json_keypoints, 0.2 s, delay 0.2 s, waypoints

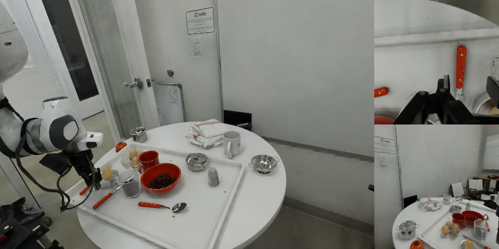R 406 148 99, 1 0 -100, 1 100 0, 49. Camera 133 -518 585, 73 53 -43, 53 -84 -13
{"arm": {"points": [405.4, 147.1, 219.3, 405.7, 113.3, 99.2, 406.4, 181.9, 99.5]}}

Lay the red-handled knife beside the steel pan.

{"arm": {"points": [384.2, 127.1, 293.0, 383.7, 87.5, 173.0, 383.5, 167.1, 173.1]}}
